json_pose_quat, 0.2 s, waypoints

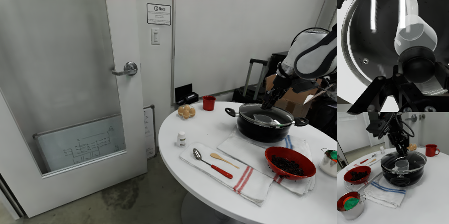R 634 -122 165, 23 -5 -97, 17 99 -1, 45. Camera 329 714 500, 72 -53 -46, -59 -81 1
{"arm": {"position": [0.634, -0.122, 0.165], "rotation": [0.118, 0.082, 0.990, -0.013], "gripper": 0.045}}

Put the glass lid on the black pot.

{"arm": {"position": [0.631, -0.117, 0.168], "rotation": [0.122, 0.093, 0.988, -0.012], "gripper": 0.005}}
